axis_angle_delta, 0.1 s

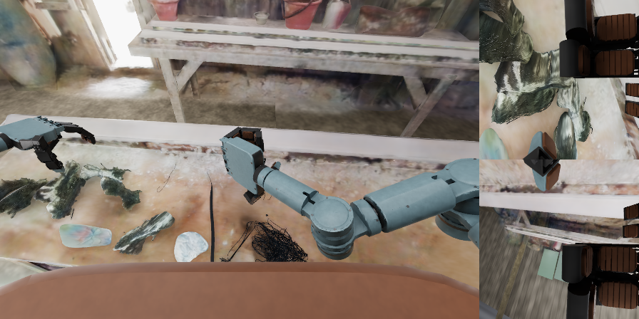R 454 -60 229, 65 -72 -23, -76 -64 -12, 108, tips -76 -54 120, -108 -177 112, -83 -188 109, -14 -82 61, 5 -92 52. L 519 531 138, -24 1 -97, 97 -6 -24, 116, tips -79 57 118, -105 187 105, -80 198 102, -12 82 61, 8 92 53. Base. Head 0 50. Camera 59 -1 678, 64 0 -77, 0 -100 0

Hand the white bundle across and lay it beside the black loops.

right gripper: 10.8; thumb: 0.0 0.1 0.0; ring: 0.0 0.0 0.0; little: 0.0 0.0 0.0
left position: 0.0 0.0 0.0; gripper: 11.6; thumb: 0.0 -0.1 0.0; ring: 0.0 0.0 0.0; little: 0.0 0.0 0.0
base: 1.0 -0.2 0.0
